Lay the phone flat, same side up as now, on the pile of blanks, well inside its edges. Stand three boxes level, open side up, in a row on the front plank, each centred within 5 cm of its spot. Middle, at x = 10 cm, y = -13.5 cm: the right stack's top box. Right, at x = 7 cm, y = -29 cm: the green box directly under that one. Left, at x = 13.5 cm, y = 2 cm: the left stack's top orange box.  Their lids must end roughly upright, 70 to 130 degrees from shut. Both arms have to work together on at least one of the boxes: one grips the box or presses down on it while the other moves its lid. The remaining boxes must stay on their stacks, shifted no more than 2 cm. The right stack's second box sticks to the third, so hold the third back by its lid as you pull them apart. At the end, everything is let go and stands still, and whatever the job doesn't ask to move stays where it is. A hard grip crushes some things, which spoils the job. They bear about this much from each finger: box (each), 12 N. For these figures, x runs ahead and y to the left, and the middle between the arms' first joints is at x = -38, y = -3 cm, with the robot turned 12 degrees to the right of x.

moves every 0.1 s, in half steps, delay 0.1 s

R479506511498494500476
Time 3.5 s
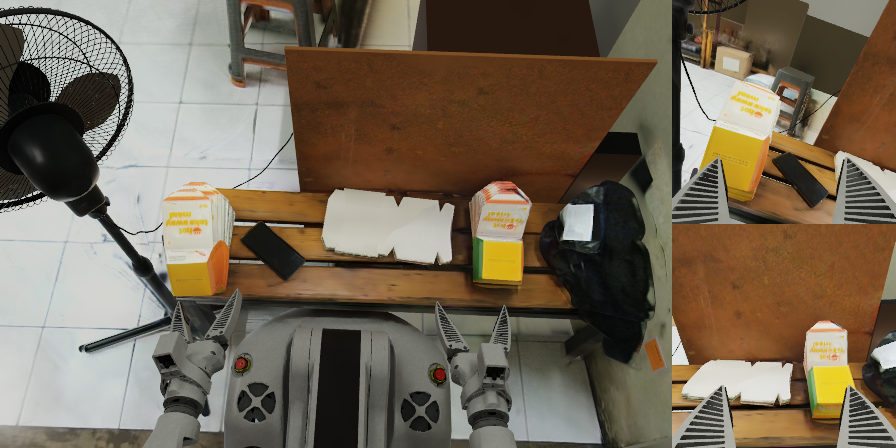C563 R563778343504536593600502495119e536737182 L432780349503538592595469510119e443735186

R457514522496490498476
R422518542494482498490
R403522555492478496500
R395522564492474494500
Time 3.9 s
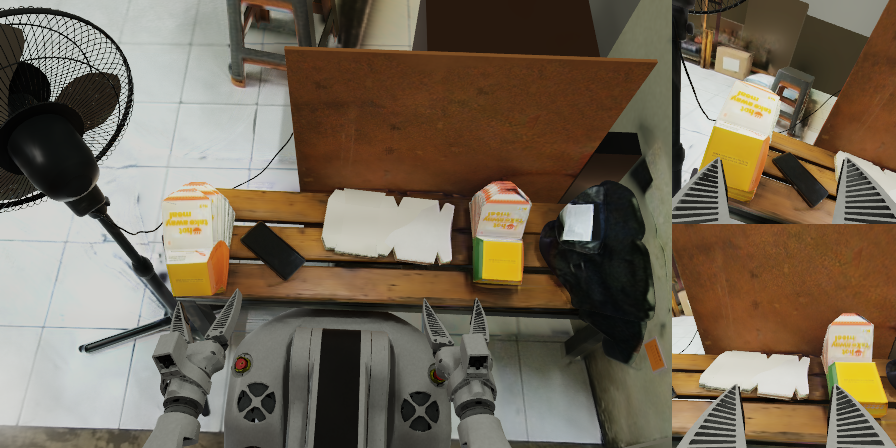C563 R551783348496541591600502504093e541745187 L432780349503538592595469510119e443735186

R393520566492474494500
R394522568492474496500
R398520570492474496500
R396522570492474494500
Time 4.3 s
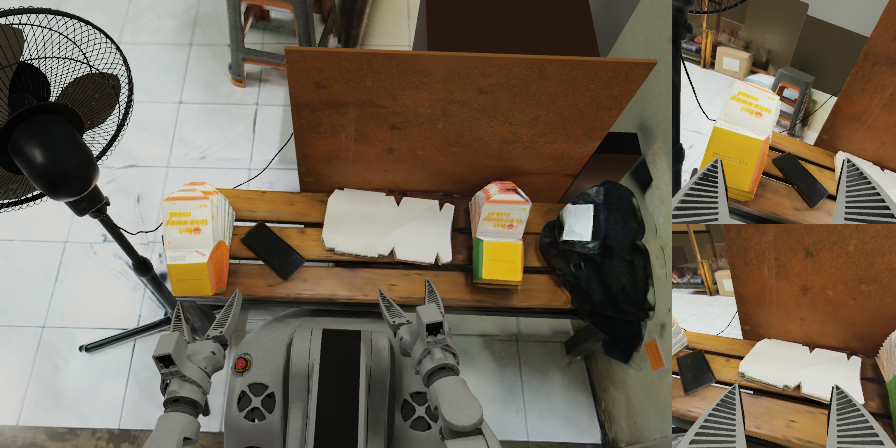C563 R529790359480549585598501522093e548764207 L432780349503538592595469510119e443735186

R396520570494474494500
R398520570492474494500
R394522568490474493500
R394522572492474492500
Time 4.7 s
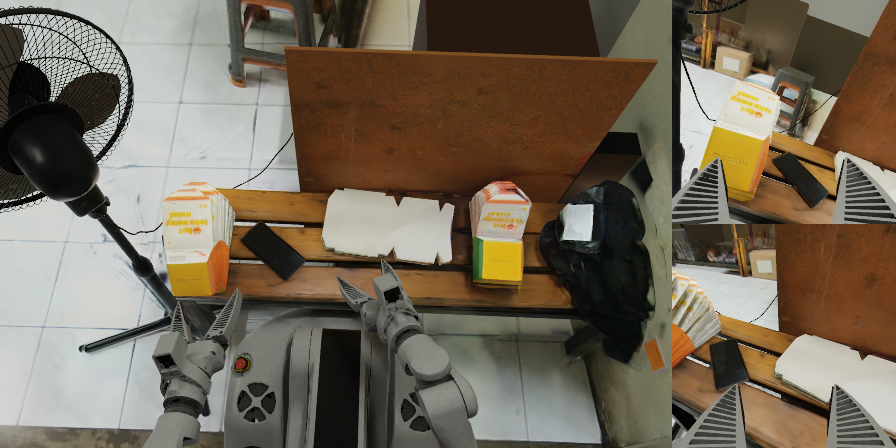C563 R507797370467557575592500540093e549776234 L432780349503538592595469510119e443735186

R439506549498486496500
R483494523
R496496504
hold
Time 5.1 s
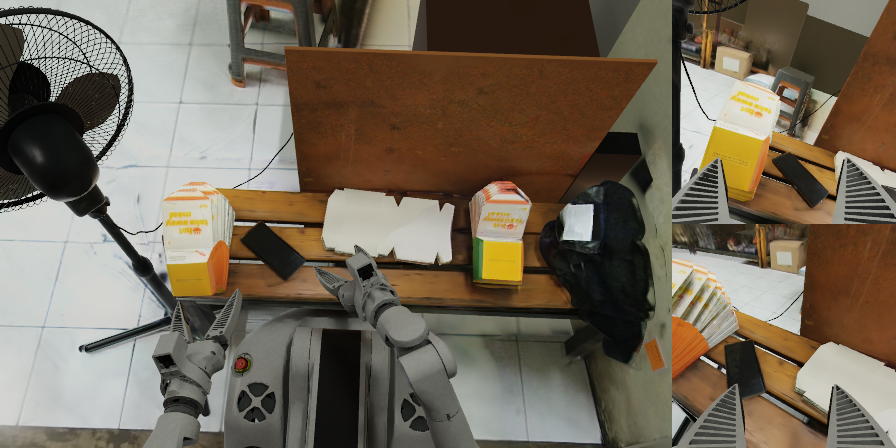C563 R496799378462559571588499548093e548778250 L432780349503538592595469510119e443735186

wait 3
R481508511500498500500
R461516524500496502500
R432524546502494502500
R411532559502494502500
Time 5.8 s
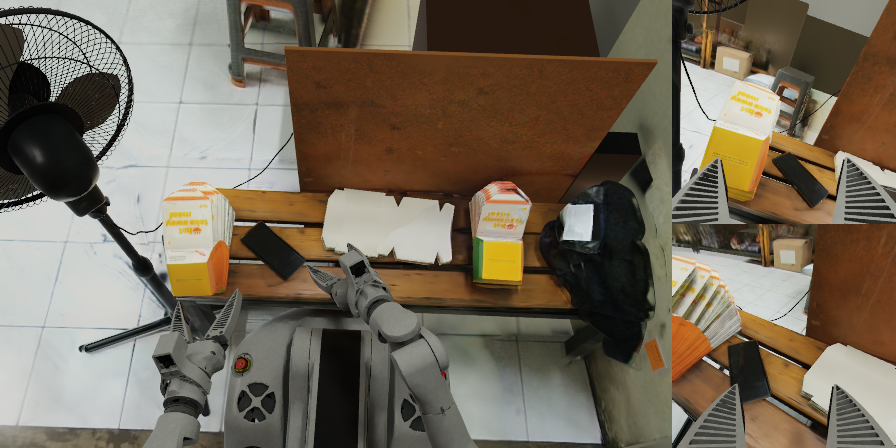C563 R490802381460559570587500550093e546778253 L432780349503538592595469510119e443735186

R407540563500490500500
R409544561496488496500
R417550553487482491500
R420550546483478487500
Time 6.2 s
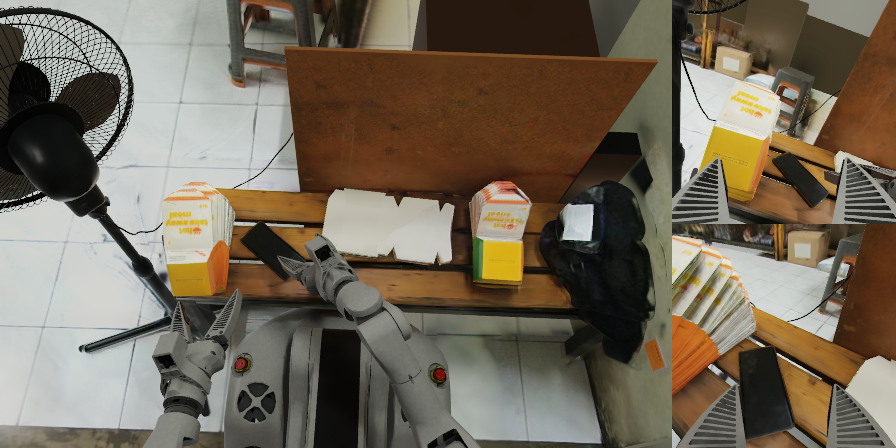C563 R472813391456563564582500557093e539775266 L432780349503538592595469510119e443735186

R434552544479476481500
R440552537475476479500
R458536534479480481500
R465524528485484487500
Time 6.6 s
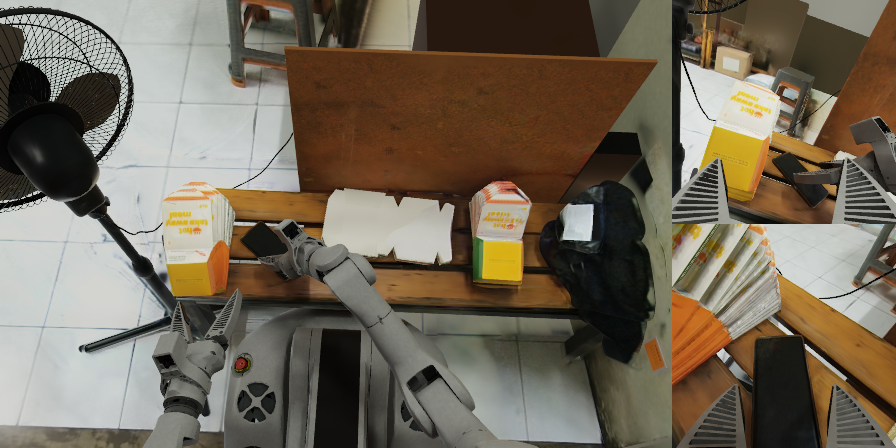C563 R459826397456578545572500569093e533766289 L432780349503538592595469510119e443735186

R481508517494492494500
R491494511
R492494500
R494498498
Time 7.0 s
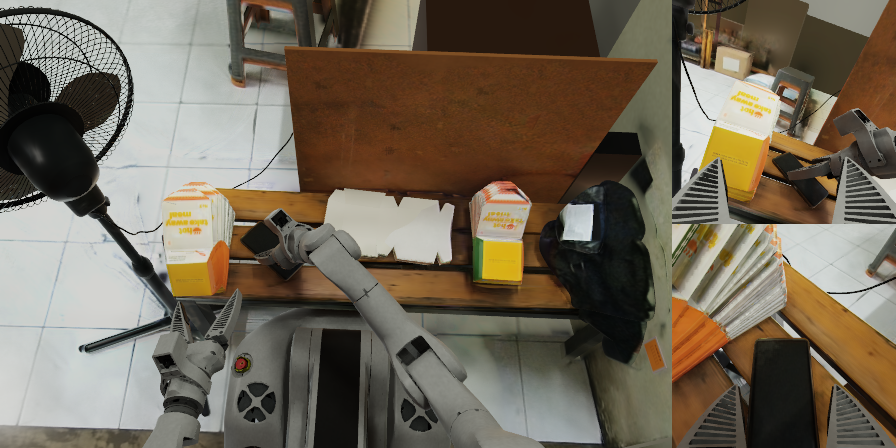C563 R456829400458582540569500573093e530759298 L432780349503538592595469510119e443735186

R494498498
R494498498
R496500498
hold
hold
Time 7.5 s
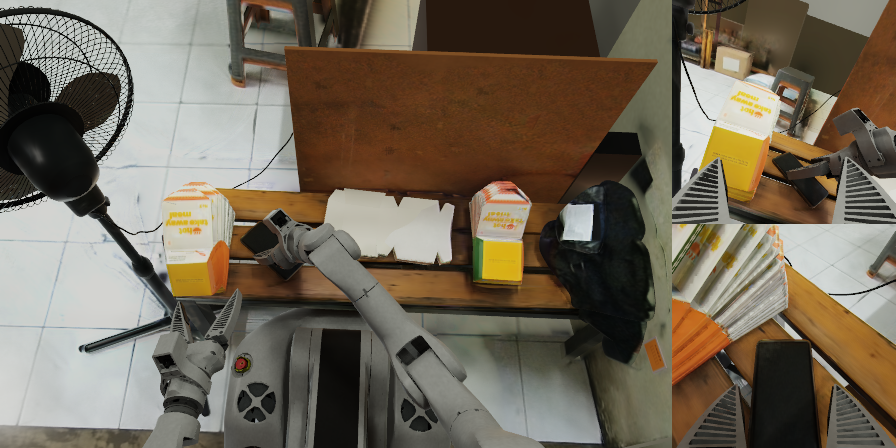C563 R455828400458582539568500573093e530759298 L432780349503538592595469510119e443735186

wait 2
R500504498
R498508498
R498512496
R498514496
R500514496
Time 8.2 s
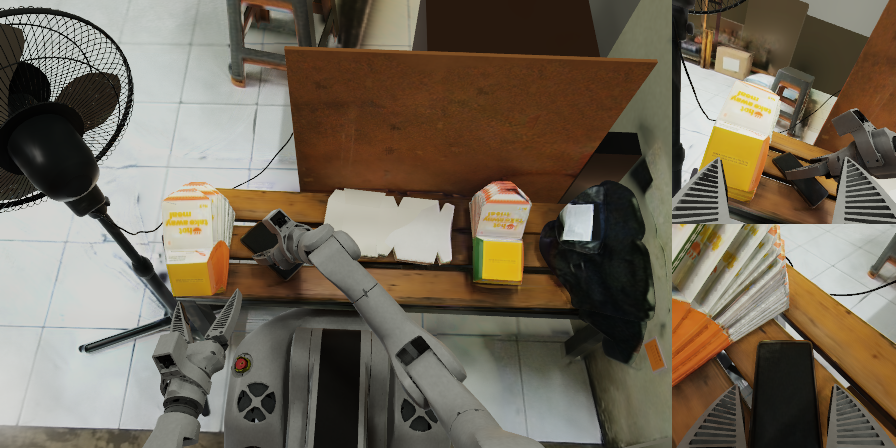C563 R455829400457581539568500573093e530759298 L432780349503538592595469510119e443735186

R502514496
R502516498
R504518498
R504516498
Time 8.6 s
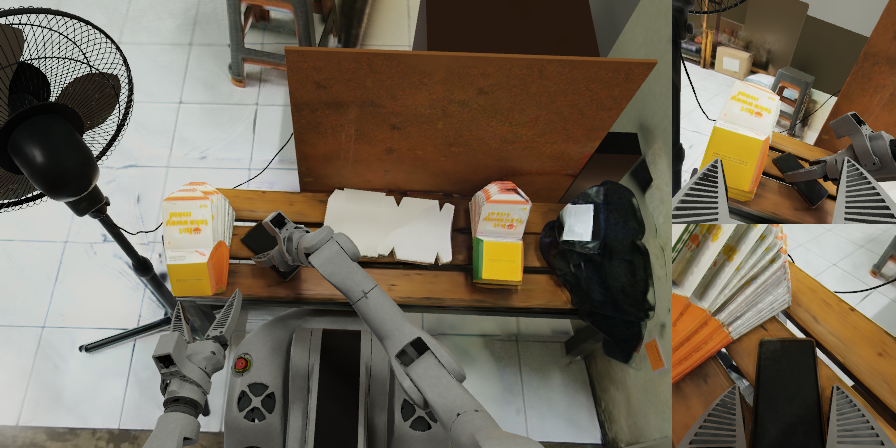C563 R454831400457581539568501573093e529760297 L432780349503538592595469510119e443735186

R504514500
R504514500e506500506
R504510500e506500506
R510502507
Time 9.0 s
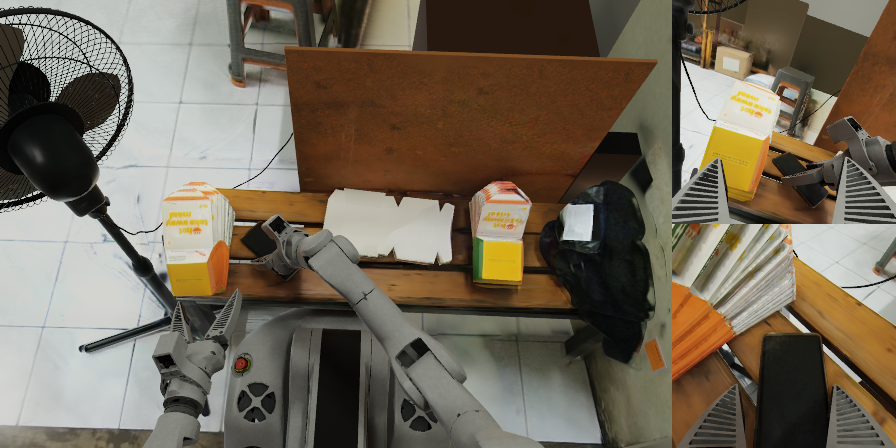C563 R454834398457582538568501573093e530760297 L432780349503538592595469510119e443735186

R506500506
R504498506
R504498506
R504498506
R504500504
